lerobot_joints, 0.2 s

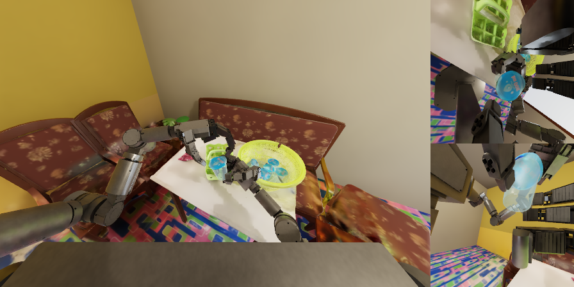R joints -114 108 -135 117 20 -10 -134, 359 -31 266, -44 83 34, -77 -54 33, 33, tips -59 -71 133, -72 -121 139, -40 -121 127, -6 -90 64. L joints -129 -89 -76 89 -91 -67 -139, 375 2 349, -42 -25 -87, 53 -85 -2, 85, tips -60 66 140, -75 158 130, -56 189 129, -11 105 32. Torso joints 33. Base. Camera 55 -2 664, 78 0 -63, 0 -100 1
{"right_j1.pos": -114.4, "right_j2.pos": 108.2, "right_j3.pos": -134.7, "right_j4.pos": 117.4, "right_j5.pos": 19.7, "right_j6.pos": -10.4, "right_j7.pos": -134.2, "right_grip.pos": 26, "right_thumb_x.pos": -59.1, "right_thumb_y.pos": -71.2, "right_thumb_z.pos": 132.6, "right_index_x.pos": -72.4, "right_index_y.pos": -121.4, "right_index_z.pos": 139.2, "right_middle_x.pos": -39.8, "right_middle_y.pos": -121.2, "right_middle_z.pos": 127.2, "right_ring_x.pos": -5.6, "right_ring_y.pos": -90.0, "right_ring_z.pos": 63.7, "left_j1.pos": -128.5, "left_j2.pos": -89.2, "left_j3.pos": -76.2, "left_j4.pos": 88.5, "left_j5.pos": -91.0, "left_j6.pos": -67.1, "left_j7.pos": -138.8, "left_grip.pos": 66, "left_thumb_x.pos": -59.5, "left_thumb_y.pos": 66.5, "left_thumb_z.pos": 139.6, "left_index_x.pos": -75.1, "left_index_y.pos": 157.9, "left_index_z.pos": 129.9, "left_middle_x.pos": -56.1, "left_middle_y.pos": 189.3, "left_middle_z.pos": 129.1, "left_ring_x.pos": -11.0, "left_ring_y.pos": 104.8, "left_ring_z.pos": 32.3, "t1.pos": 32.8, "forward.pos": 0.0, "left.pos": 0.0, "turn_left.pos": 0.0}

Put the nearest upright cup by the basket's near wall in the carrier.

{"right_j1.pos": -114.4, "right_j2.pos": 108.2, "right_j3.pos": -134.7, "right_j4.pos": 117.4, "right_j5.pos": 19.7, "right_j6.pos": -10.4, "right_j7.pos": -134.2, "right_grip.pos": 21, "right_thumb_x.pos": -59.0, "right_thumb_y.pos": -70.6, "right_thumb_z.pos": 133.1, "right_index_x.pos": -72.6, "right_index_y.pos": -121.7, "right_index_z.pos": 139.3, "right_middle_x.pos": -39.9, "right_middle_y.pos": -121.3, "right_middle_z.pos": 127.2, "right_ring_x.pos": -5.6, "right_ring_y.pos": -90.0, "right_ring_z.pos": 63.8, "left_j1.pos": -127.2, "left_j2.pos": -89.9, "left_j3.pos": -75.5, "left_j4.pos": 88.3, "left_j5.pos": -90.6, "left_j6.pos": -66.4, "left_j7.pos": -137.2, "left_grip.pos": 67, "left_thumb_x.pos": -59.5, "left_thumb_y.pos": 67.2, "left_thumb_z.pos": 139.2, "left_index_x.pos": -74.9, "left_index_y.pos": 157.5, "left_index_z.pos": 129.9, "left_middle_x.pos": -55.9, "left_middle_y.pos": 188.9, "left_middle_z.pos": 129.1, "left_ring_x.pos": -11.0, "left_ring_y.pos": 104.8, "left_ring_z.pos": 32.2, "t1.pos": 32.8, "forward.pos": -0.1, "left.pos": 0.1, "turn_left.pos": 0.0}
